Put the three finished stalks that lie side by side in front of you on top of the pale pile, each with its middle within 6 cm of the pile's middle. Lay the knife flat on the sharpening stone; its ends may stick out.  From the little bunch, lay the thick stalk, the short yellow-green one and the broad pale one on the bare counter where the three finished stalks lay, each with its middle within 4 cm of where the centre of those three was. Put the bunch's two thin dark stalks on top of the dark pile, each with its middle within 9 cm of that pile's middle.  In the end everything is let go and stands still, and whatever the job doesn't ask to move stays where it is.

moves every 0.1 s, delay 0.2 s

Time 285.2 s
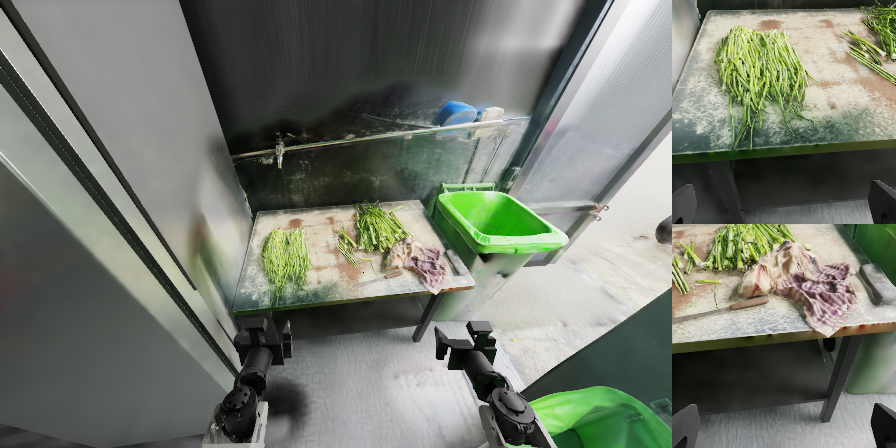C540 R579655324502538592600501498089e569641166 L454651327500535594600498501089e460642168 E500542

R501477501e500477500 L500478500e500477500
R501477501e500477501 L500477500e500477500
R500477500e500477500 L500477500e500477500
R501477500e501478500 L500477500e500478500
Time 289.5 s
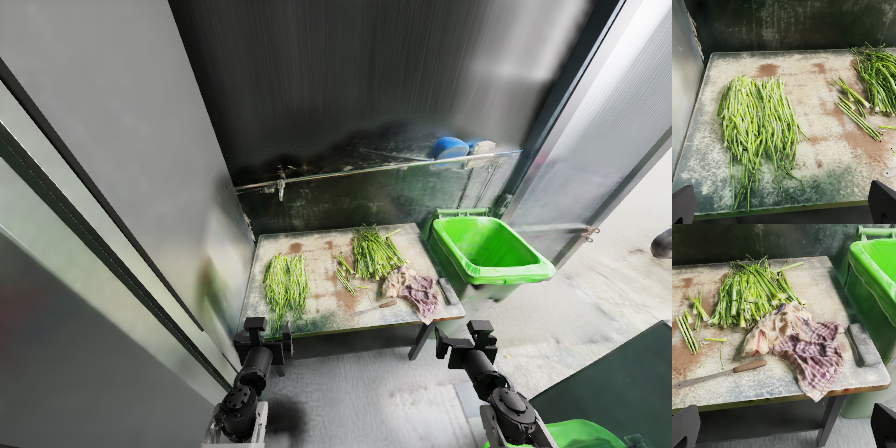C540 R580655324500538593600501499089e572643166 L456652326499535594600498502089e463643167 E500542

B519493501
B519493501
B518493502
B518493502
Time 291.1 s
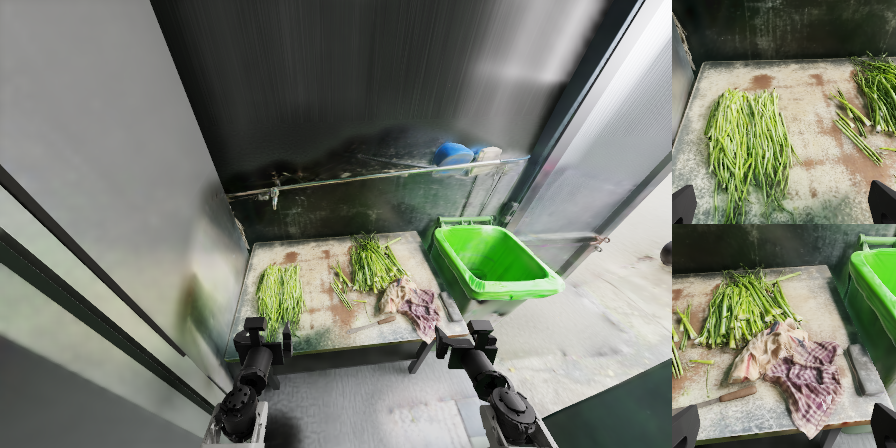C540 R582653324501538593600501499089e574641166 L457651326499535594600498502089e465641167 E500542

B519493501
B518493501
B518493501
B518493502
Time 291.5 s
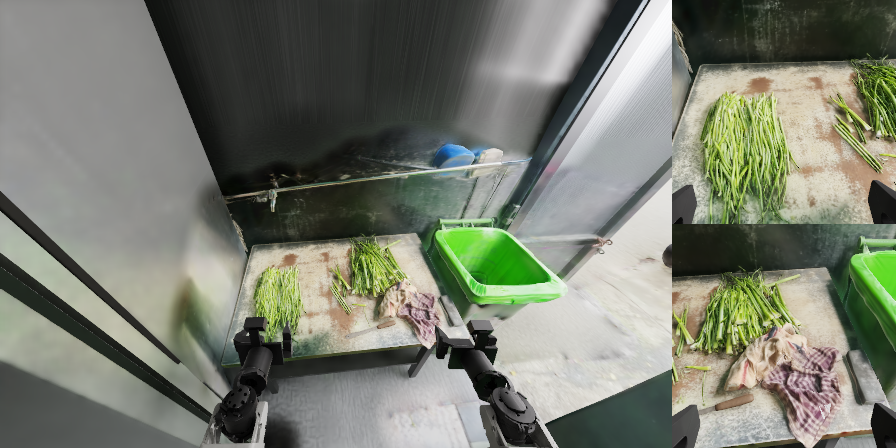C540 R582655326501538593600501498089e573643167 L457652328500535594600498501089e464643169 E500542

B518494502
B519494501
B519493501
B519493501
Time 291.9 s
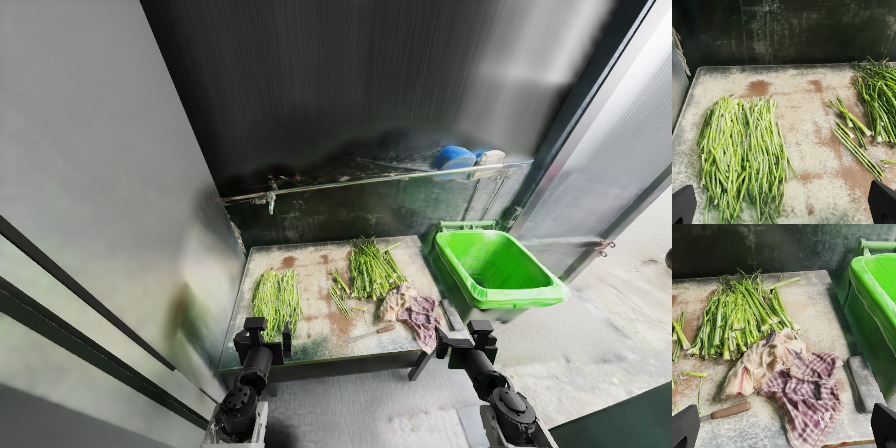C540 R580656324501538593600501499089e571644166 L455654326499535594600498502089e462645167 E500542

B519493501
B518493501
B518493501
B518493502
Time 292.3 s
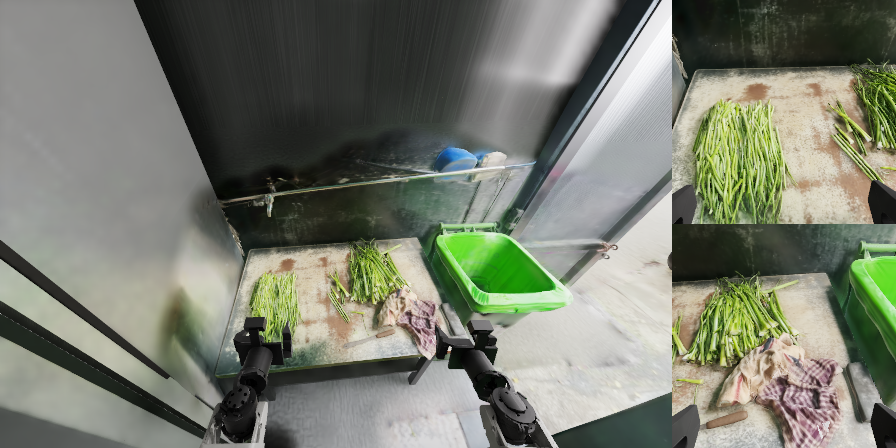C540 R578656324501538593600501498089e570643165 L454653326500535594600498501089e461644167 E500542

B518493502
B519493501
B519493501
B519493501
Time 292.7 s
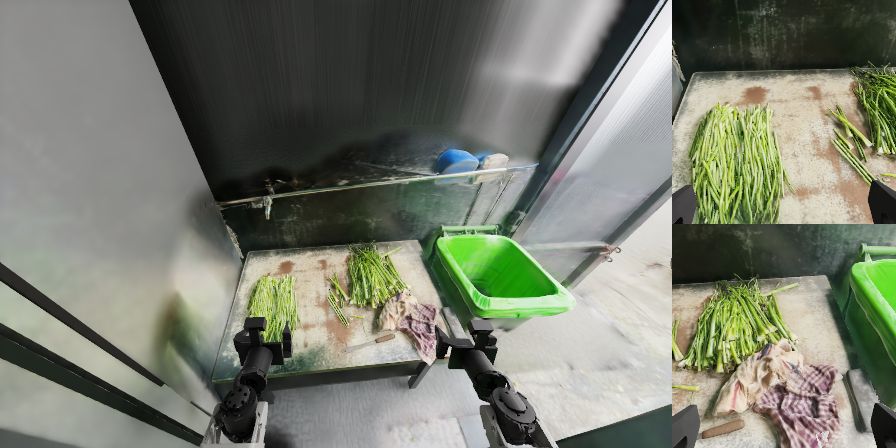C540 R579655328500538593600501500089e573643170 L455652329498535594600498503089e464643170 E500542

B519493501
B518493501
B518493502
B518493502
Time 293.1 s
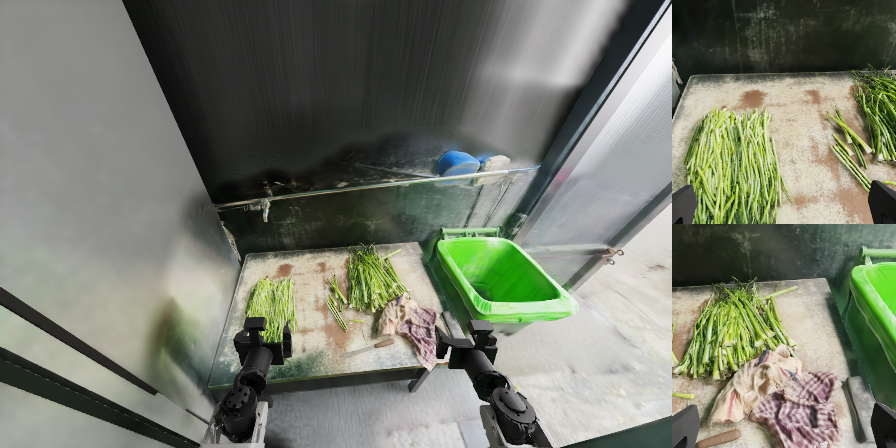C540 R576654327500538593600501500089e569642168 L451651327498535594600498502089e460642168 E500542

B518493501
B519493501
B519493501
B519493501
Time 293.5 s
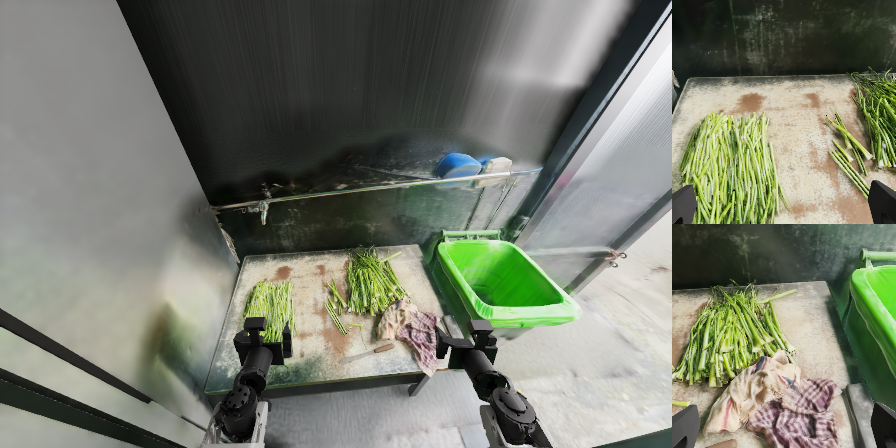C541 R579659324501538593600501499089e571647166 L455657326499535594600498502089e462648167 E500542

B519493501
B518493501
B518493502
B518493502
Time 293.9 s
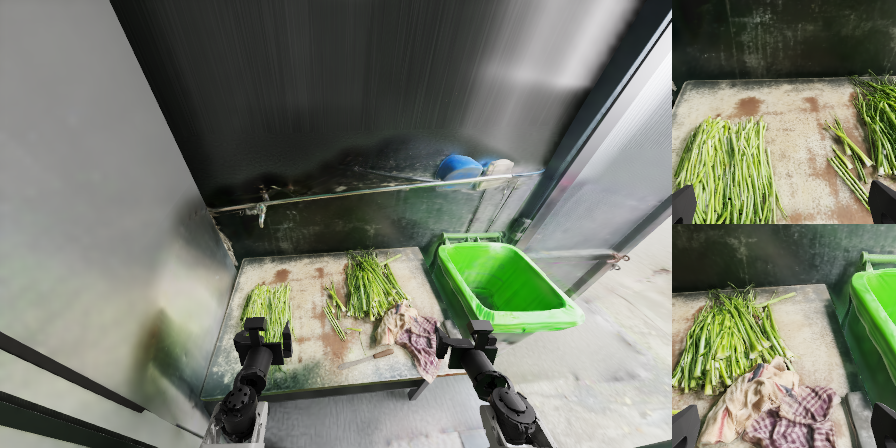C540 R579657324502538593600501498089e569644166 L454654327500535594600498501089e460645167 E500542

B518493501
B519493501
B519493501
B519493501
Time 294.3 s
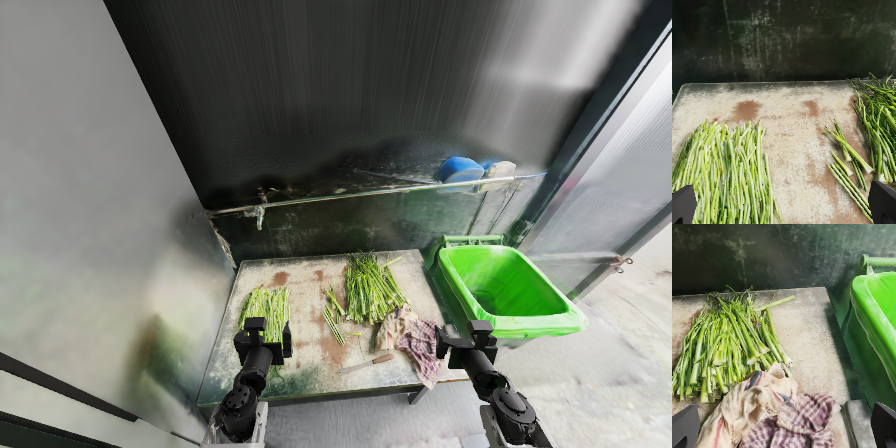C540 R579655323501538593600501498089e571643165 L455653325500535594600498501089e462644166 E500542

B519493501
B518493501
B518493502
B518493502
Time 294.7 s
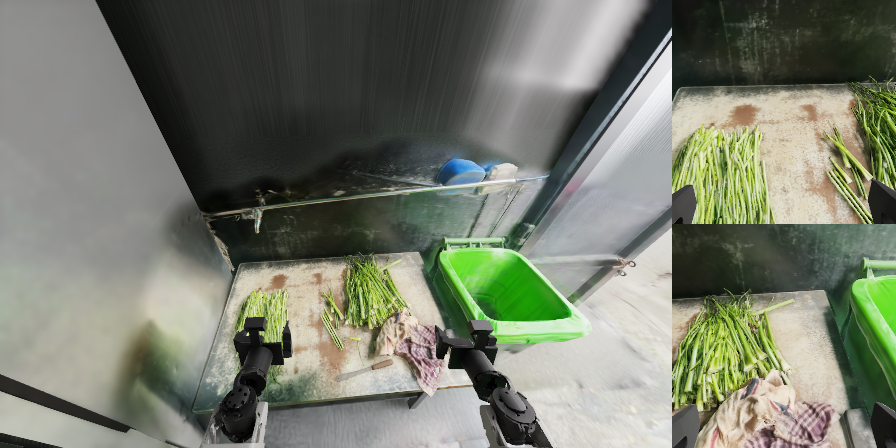C540 R579655325502538593600501498089e570643166 L455653327500535594600498501089e461644168 E500542

B518493501
B519493501
B519493501
B519493501
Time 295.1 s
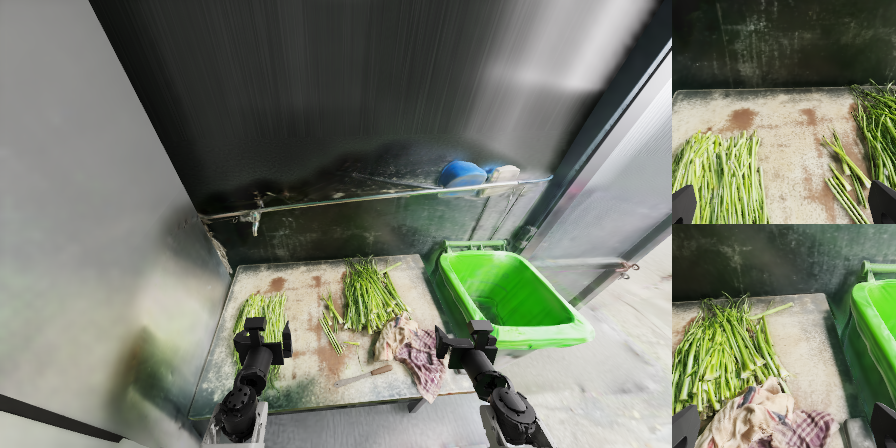C539 R581653327501538593600501499089e573640169 L457650329499535594600498502089e464641170 E500542

B519493502
B518493501
B518493501
B518493501
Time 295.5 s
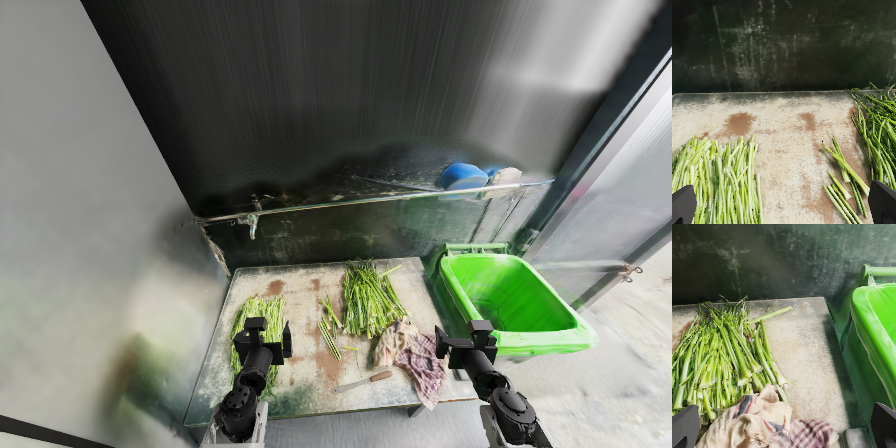C540 R581656326501538593600501499089e573643167 L457653327499535594600498502089e464644168 E500542

B518493501
B519493502
B519493502
B519493501
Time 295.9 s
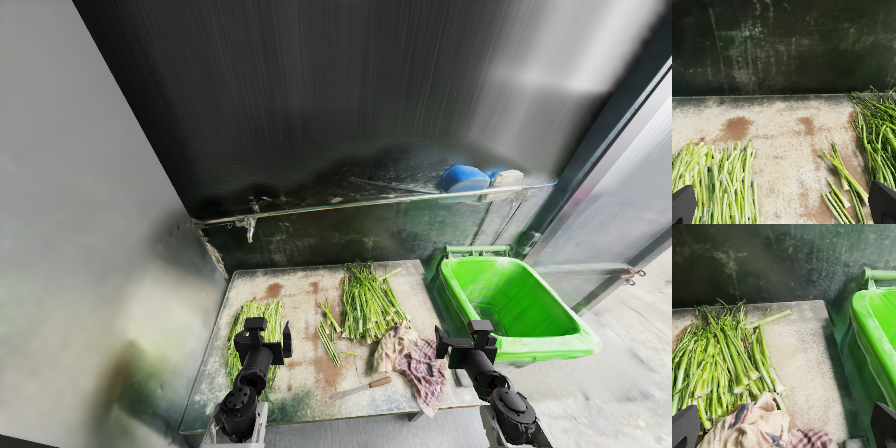C540 R584657325500538593600501499089e577644166 L460654326499535594600498502089e468645167 E500542

B519493501
B518493501
B518493501
B518493501
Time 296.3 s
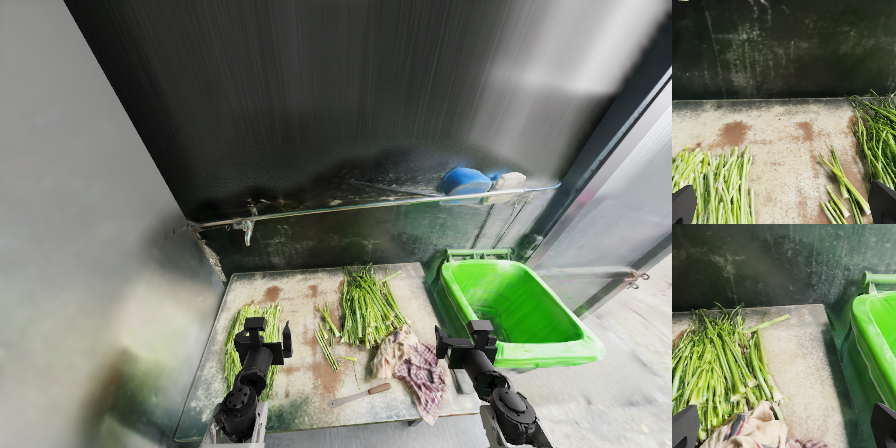C540 R579656327502538593600501498089e570643168 L455653330500535594600498501089e461644170 E500542

B518494501
B518494502
B519493502
B519493501
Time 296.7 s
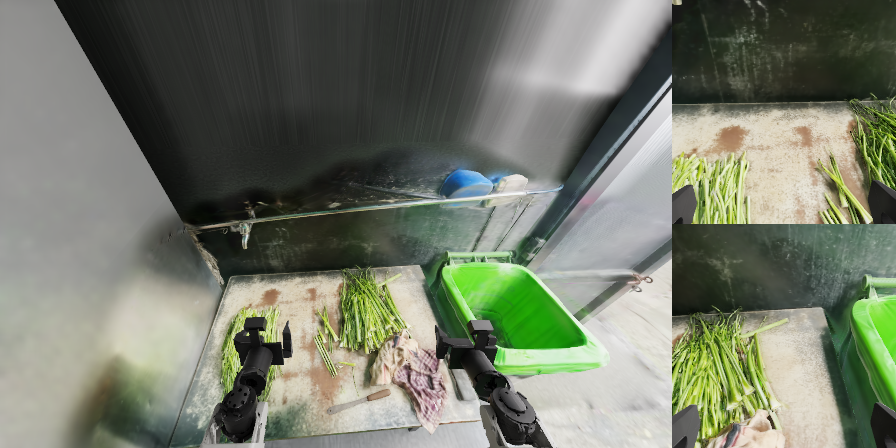C541 R581657325501538593600501499089e573644166 L457654326499535594600498502089e464645167 E500542

B519493501
B519493501
B518493501
B518493501
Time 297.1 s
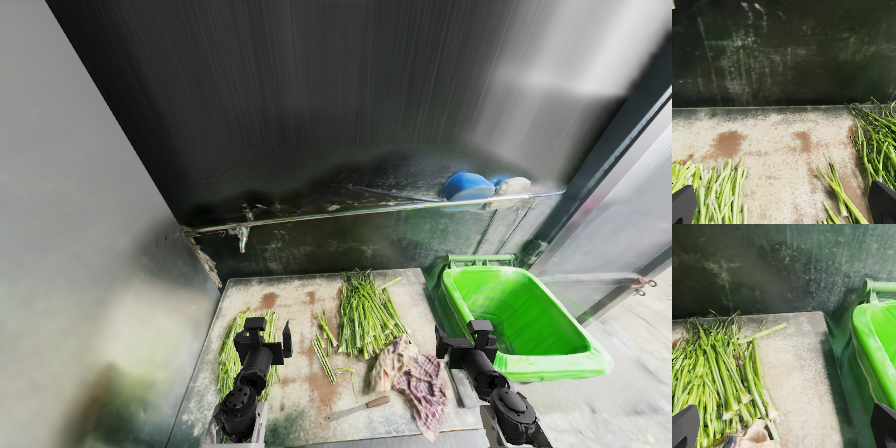C540 R581654325500538593600501499089e574642167 L457651326499535594600498502089e465642167 E500542

B518493501
B518493502
B518493502
B519493501
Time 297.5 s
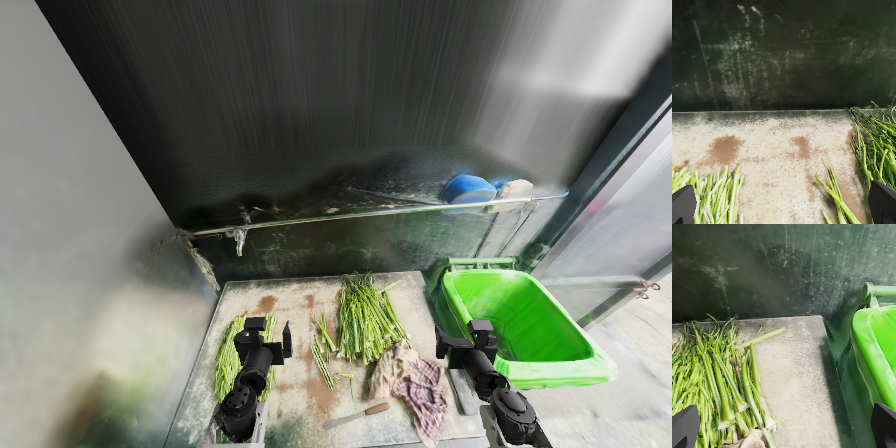C540 R578655325501538593600501499089e569643167 L453653327499535594600498502089e460643168 E500542

B519493501
B519493501
B519493501
B518493501
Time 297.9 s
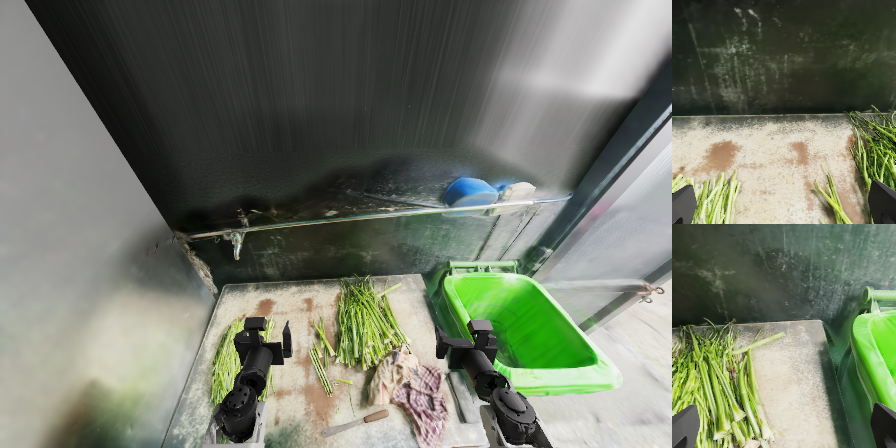C540 R579654325502538593600501498089e569642166 L454652328500535594600498500089e460643168 E500542

B518493501
B518493502
B518493502
B519493501
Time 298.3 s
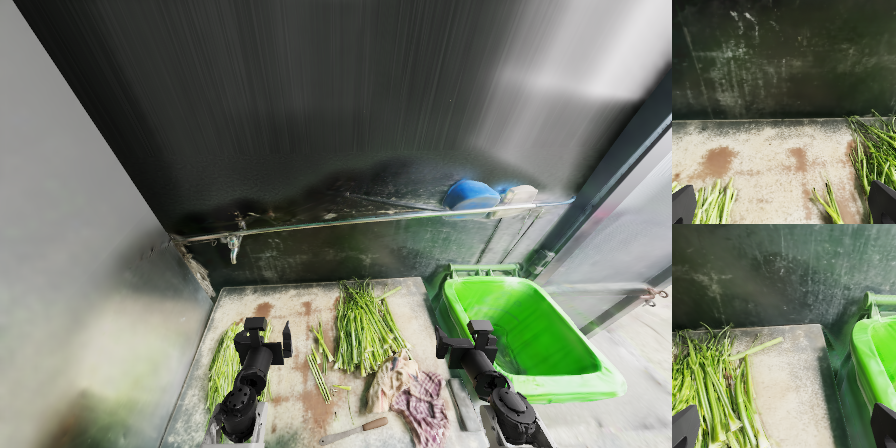C540 R578655326501538593600501499089e570642167 L454652327499535594600498502089e461643168 E500542

B519493501
B514495501
B509496501
B505498500
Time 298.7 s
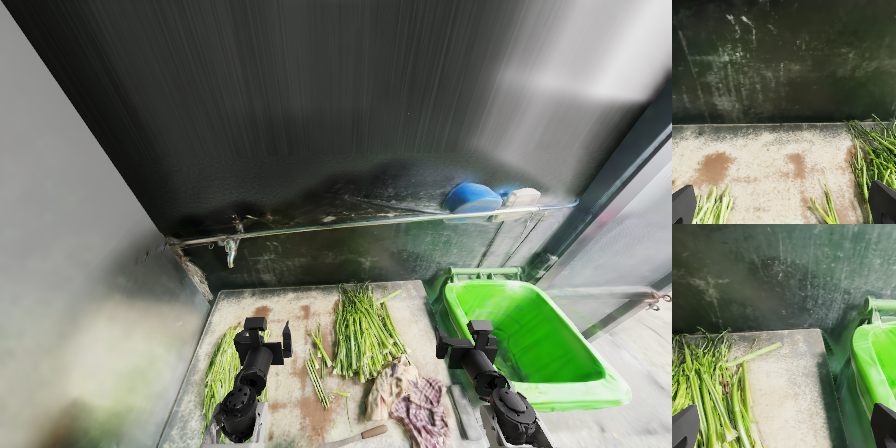C540 R577655324501538593600501499089e568643166 L453652326499535594600498501089e459643167 E500542

hold
hold
B500500500
hold
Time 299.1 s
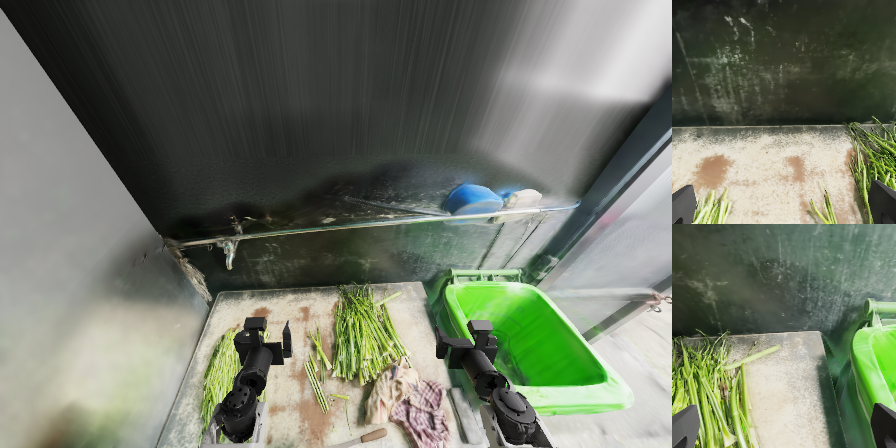C540 R577655324501538593600501498089e568643165 L453652326499535594600498501089e459643167 E503547

E565620
E565620
E535578
E501518
hold
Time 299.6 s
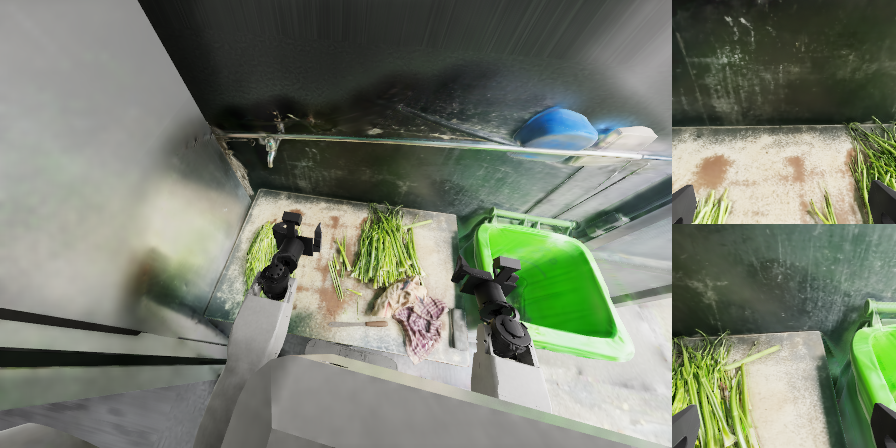C560 R596650307522538590597501476089e552638155 L475648337520535591598498479089e446639180 E513563

hold
L502503501499499499500e500500501
L505513503497497497500e501501504
L511528504494495495500e503503508
L518545505490493494500e504505513
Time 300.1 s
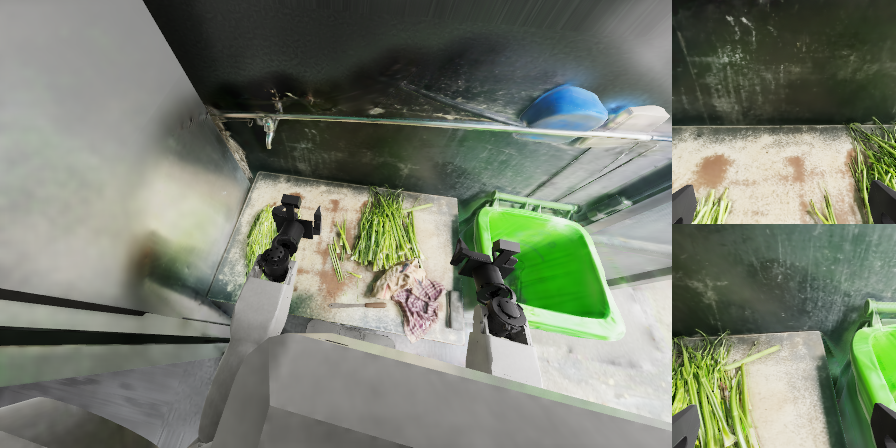C564 R595650308520538591598501478089e555638155 L474649336517536592599496484089e449639179 E513566

L522557504487491494500e505506517
L526567500484490494500e505507520
L529574493481490496500e505507521
L530578485479490498500e505507522
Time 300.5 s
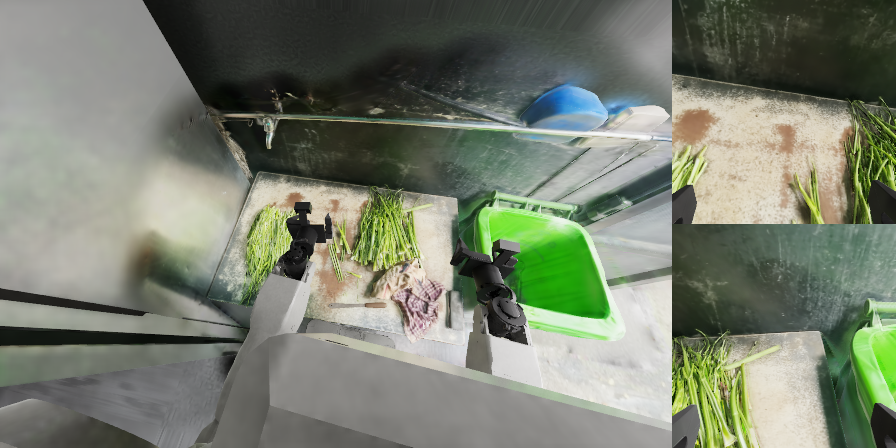C564 R595650308520538591598501478089e555638155 L481668336511548587599486496089e450641183 E513566

L529578478478491500500e506507523
L527574472478492503500e505506522
L521567468479493505500e505505521
L517557468481495506500e504504520
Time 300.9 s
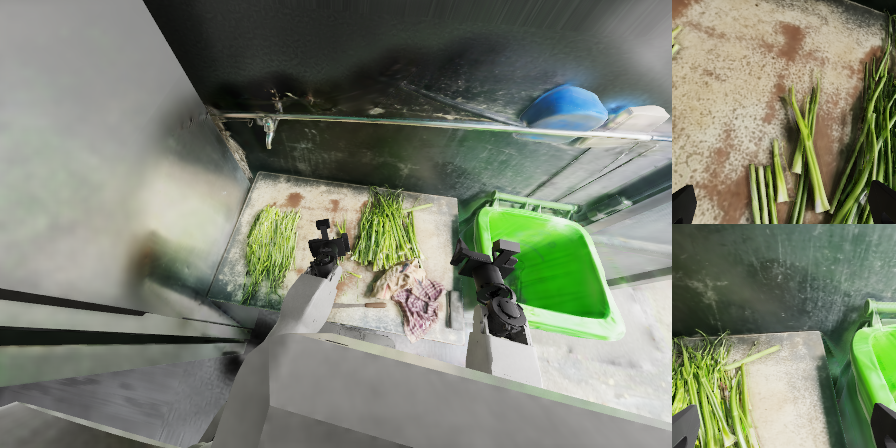C564 R595650308520538591598501478089e555638155 L493700328501572569597484516089e452644191 E513566

L510545471484496507500e503503517
L505532478488497506500e502502514
L502517488493499504500e501501509
L500505498e500500505
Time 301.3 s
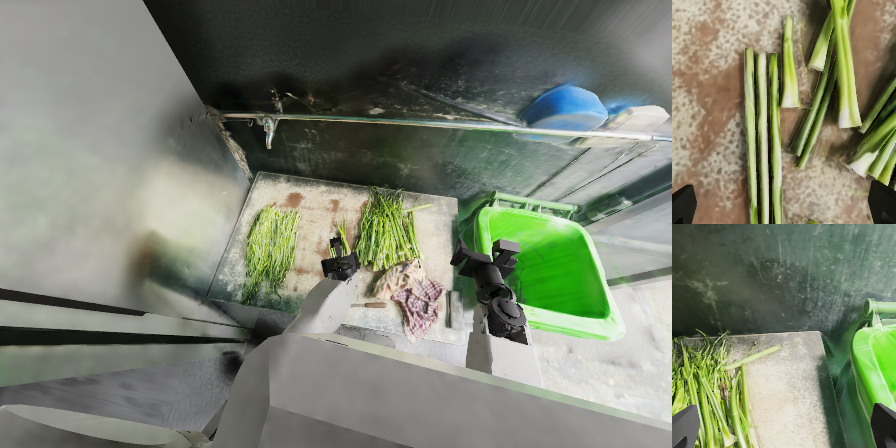C564 R595650308520538591598501478089e555638155 L500724313489589545597498526089e454645197 E513566

L499499502
L498499502
L498499501
L499499501
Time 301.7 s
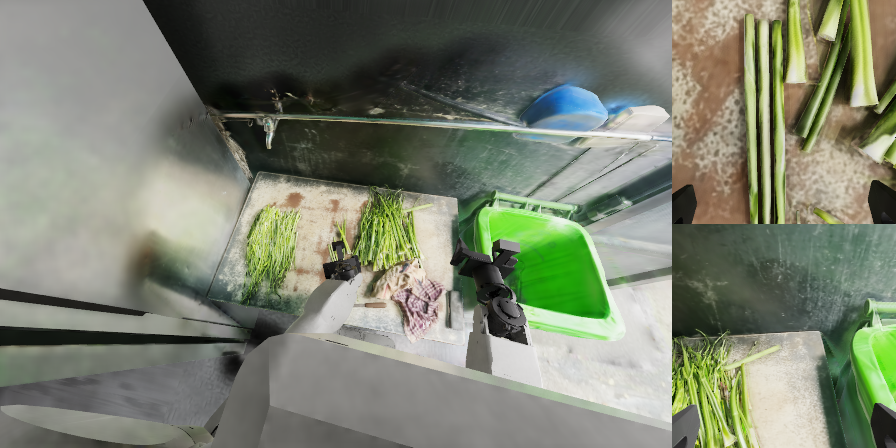C564 R595650308520538591598501478089e555638155 L501726312488589543596500526089e454646199 E513566

L499498501
L500498501
hold
L498501499500499500460
L497504498500499500460
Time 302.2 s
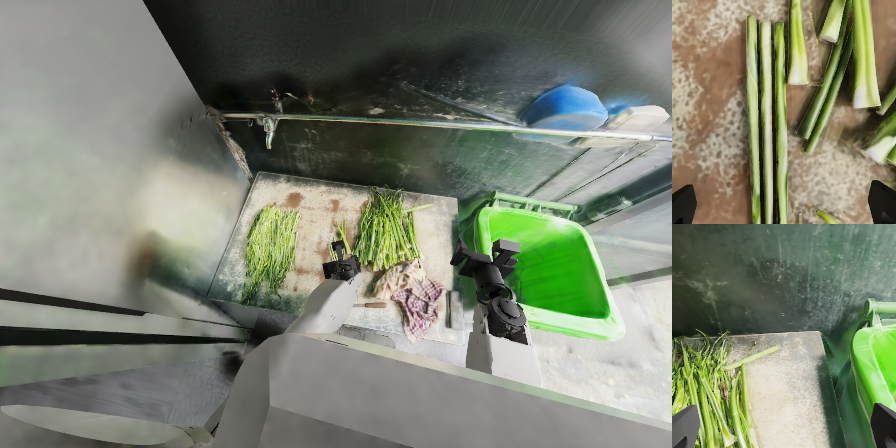C564 R595650309520538591598501478089e555638155 L500726312488589544597500526089e454646199 E513566

L498504498500499500469e510498493
L497505497500499500490e510498493
L498505496
L504505493
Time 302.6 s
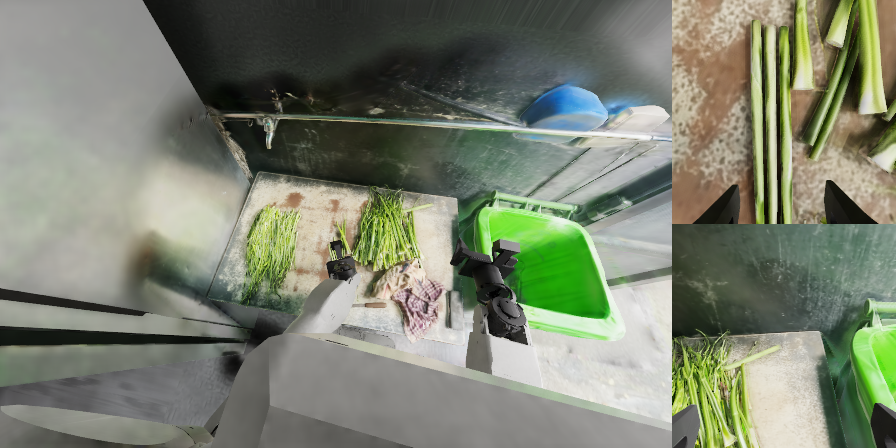C564 R595650308520538591598501478089e555638155 L498726314487589544596501527043e454646199 E513566

L501506495
L500506496
L500507496
L499507497500499499500
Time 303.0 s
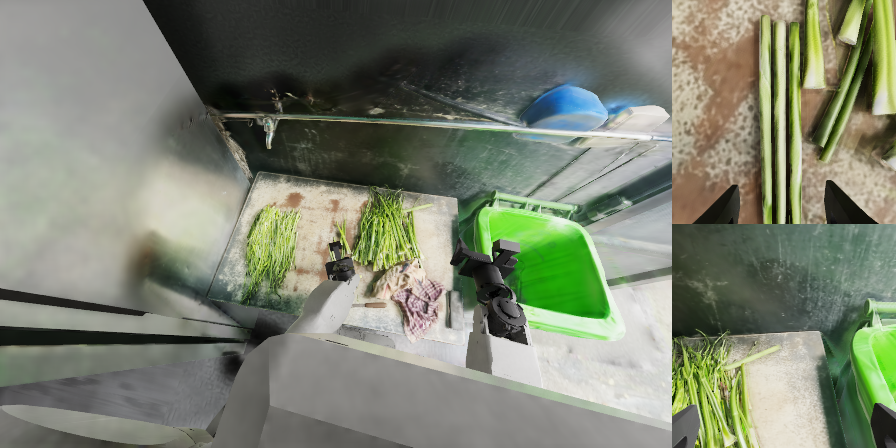C564 R595650308520538591598501478089e555638155 L498729312487589544596501528044e456646198 E513566

L500507497
L501507498
L501505499
L501504499
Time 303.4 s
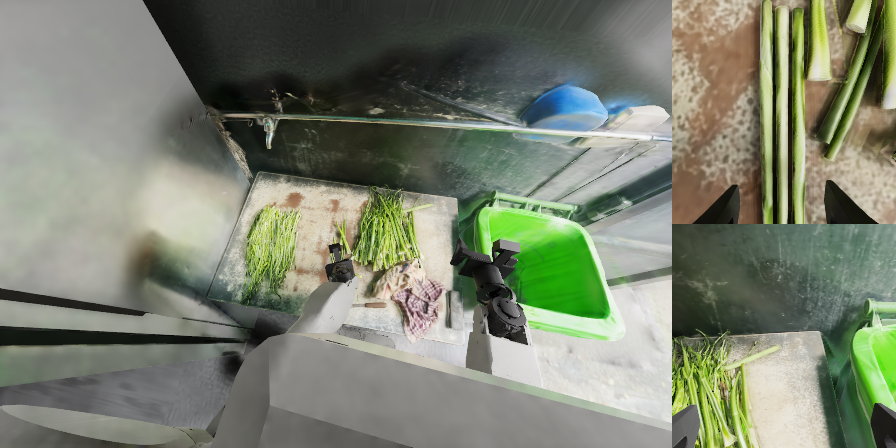C564 R595650308520538591598501478089e555638155 L498731311487589544596500528044e456646198 E513566

L502502500
L501502501
L501502501
L501502500
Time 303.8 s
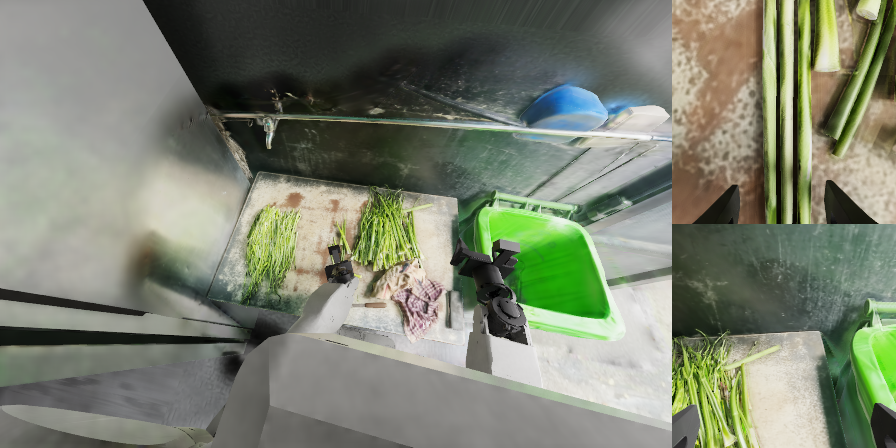C564 R595650308520538591598501478089e555638155 L497733311487589543596500528044e456646198 E513566

L502502500
L502503500
L501502501
L501502501
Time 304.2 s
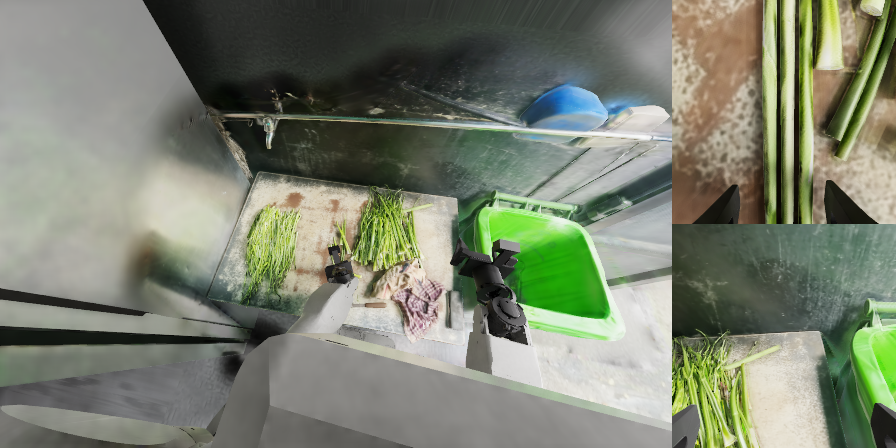C564 R595650308520538591598501478089e555638155 L497735311487589543596500529044e456646199 E513566

L501502501
L501503500
L502503500
L500500500
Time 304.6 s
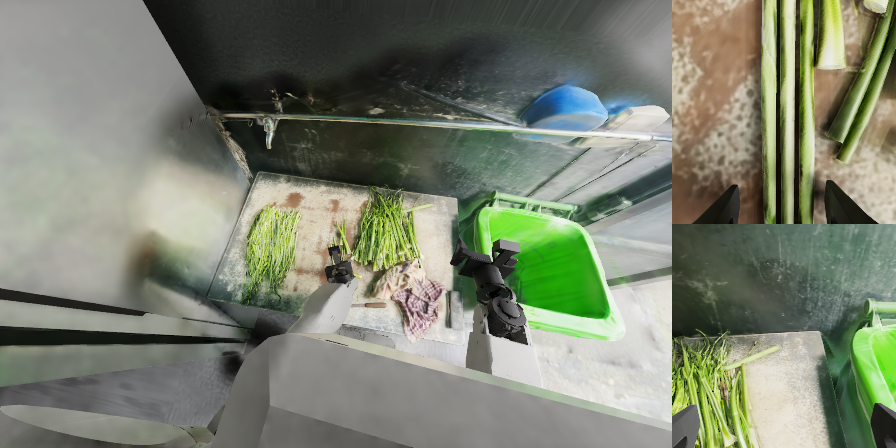C564 R595650308520538591598501478089e555638155 L497735311487589543596500529044e456646199 E513566

L500500500500500500500
hold
hold
L500500500500500500468
L500501500500500500468
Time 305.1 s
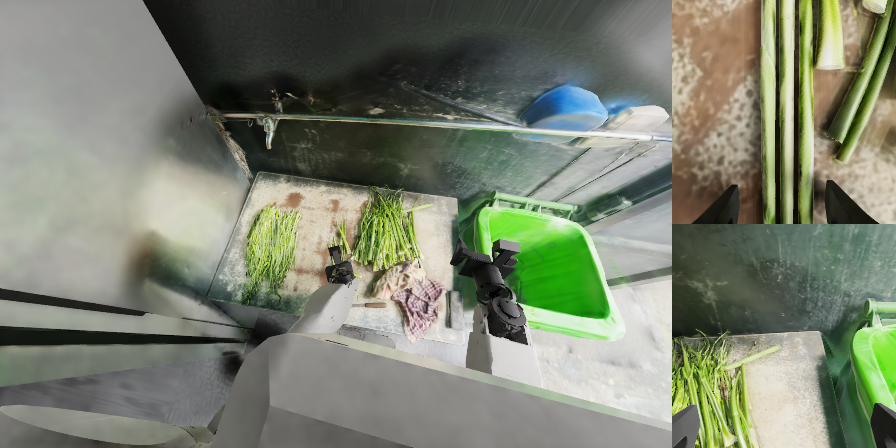C564 R595650308520538591598501478089e555638155 L497735311486589544596501529044e456646199 E513566

L502501500500500499480
L505500500500501498495
L505500500500501498495
L505500499500501498495
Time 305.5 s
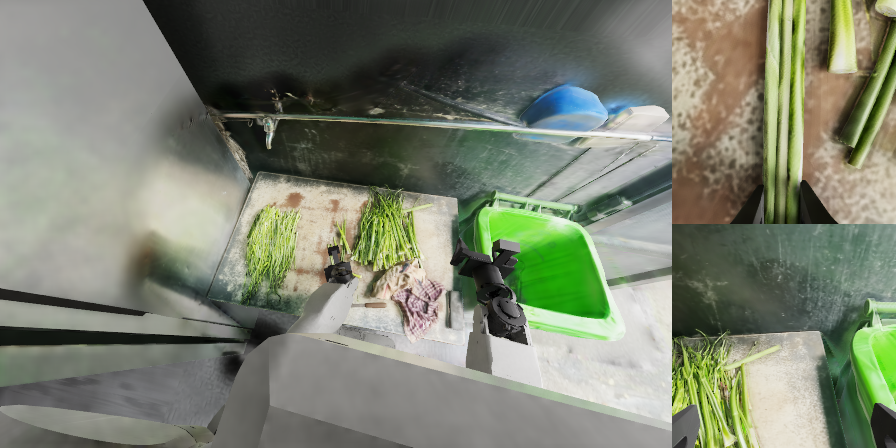C564 R595650309520538591598501478089e555638155 L496735311484589543596503529018e456646199 E513566

L505500500500500498505
L504500500
L505500499
L505500500
L505500500
L505500500
L505500499
L505500500
R501512503497500501500 L501490500
R502524507494500501500 L498481501
R501532512491500502495 L481472503
R499530515490500502495 L465468503e494494480
R496528516489499502492 L443472505e487493479
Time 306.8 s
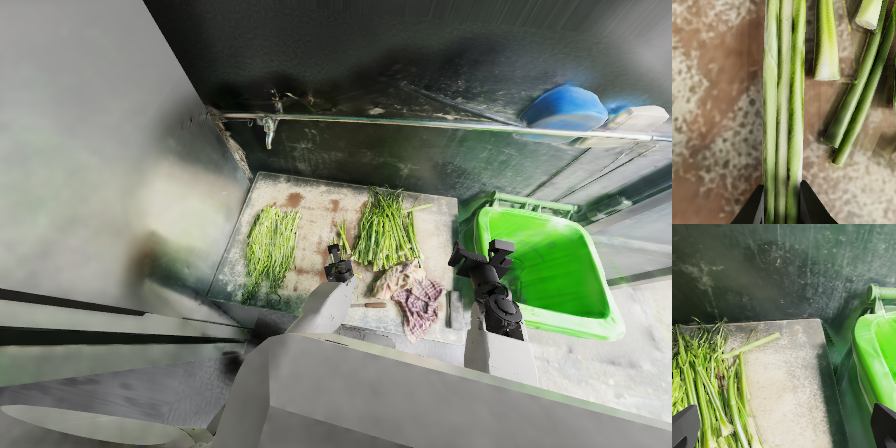C564 R596657309519543588598501478088e555639158 L497731312488589544596499528018e455646198 E513566

R496528516488499502492e512509525 L435476505
R494527516488500503492e511509526 L438482505500501500500
R494525517488500503495 L432485508
R491522517487500503493 L426491509e464493497
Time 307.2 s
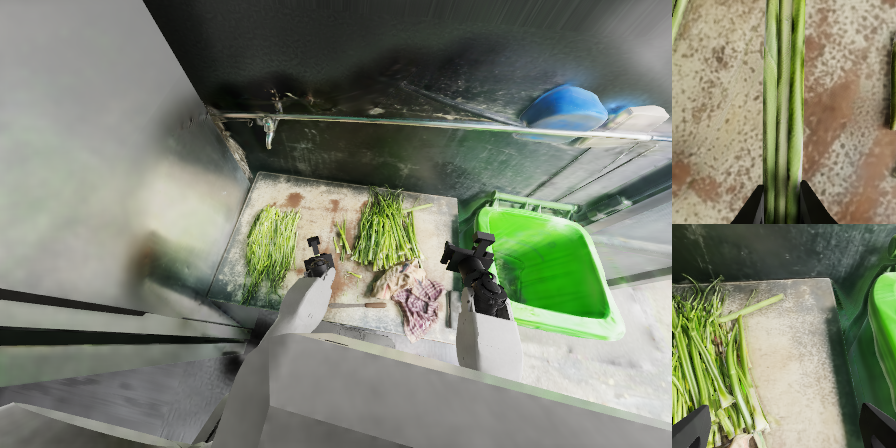C564 R594670314517558579598500479076e557643166 L477721315489589543596498529018e449644193 E513566

R488521517487499503495 L430494508e465492500
R485519518488499503493 L442499505
R484519519488500503500 L449503505500501500500
R482519519488500503493 L453506505
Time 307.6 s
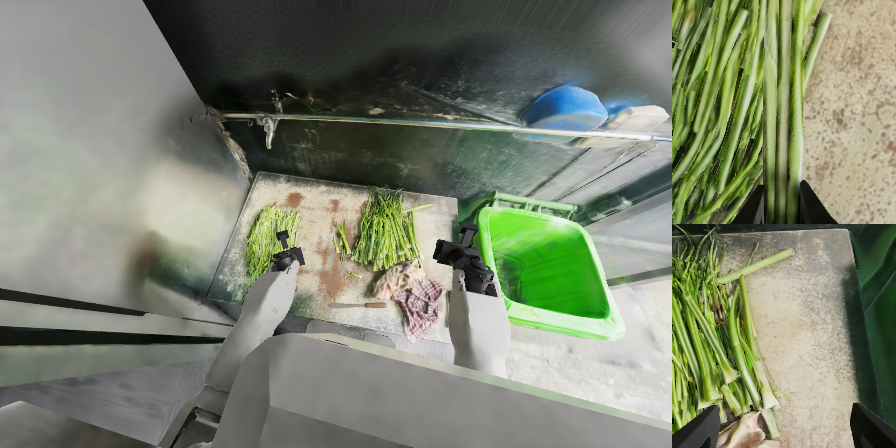C564 R590681319514573567598500480067e560646177 L451718319488589544596498529018e435642192 E513566

R480518519487498504500e600495531 L455509504
R489521516484499501493e600491540 L467512502e472492510
R483526519482499501495e587490552 L476515501e476493510
R474526521481499501493e564490558 L484513501
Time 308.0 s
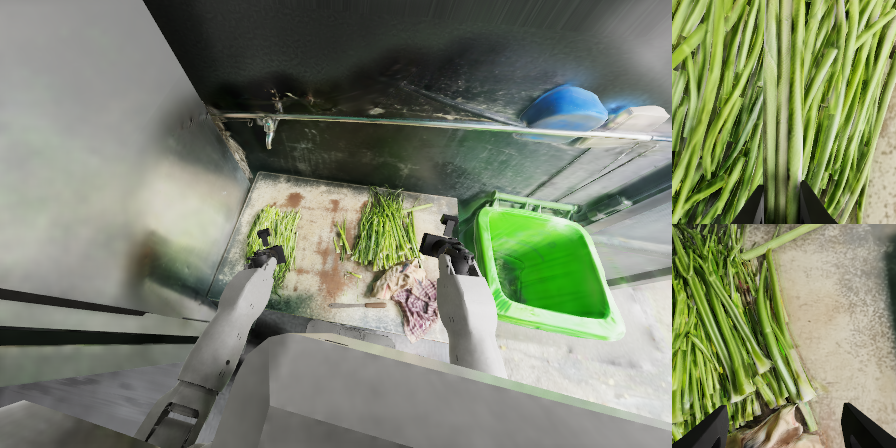C564 R581687325510581558598503479058e571647186 L434721321490589545596497528018e425639195 E513566

R474524522483499501500e542492560 L488510501
R472519523488499500493e518495552 L496503502
R472514524493500499495e501498543
R470508522498500500493 L500498500
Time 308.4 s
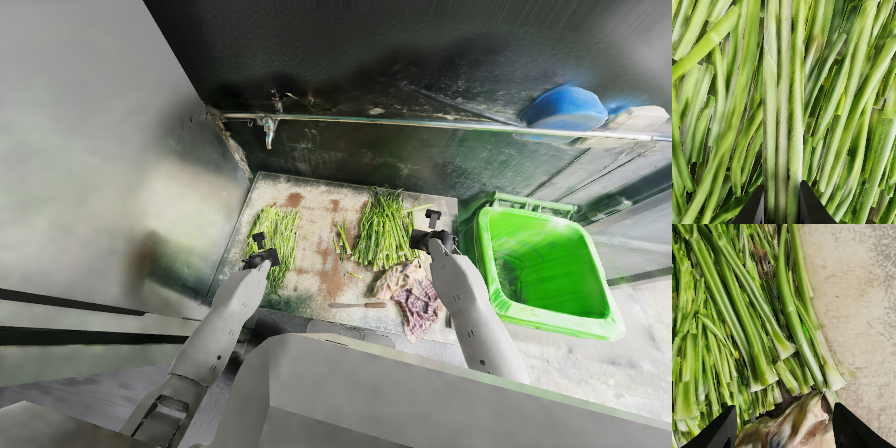C564 R571696329507591542598501480048e588646200 L428727320489589544596498528018e419638197 E513566

R468503519501501501495 L500498501
R470504513501501500494 L500498501e494498503
R469505510 L500498500e494497503
R476502508e492499512 L498498500
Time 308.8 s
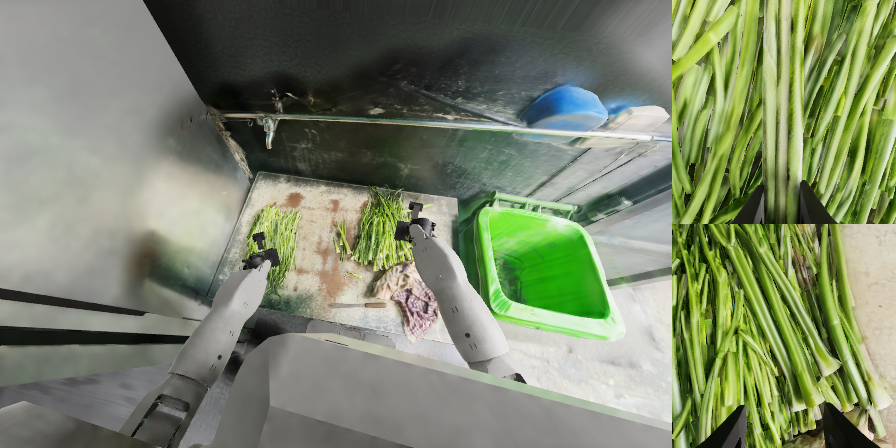C564 R559700337508592538598500480038e584646212 L429727321489589544596498528018e419638197 E513566

R483500507e496498511 L497498500
R493497507
R502496505
R503498502
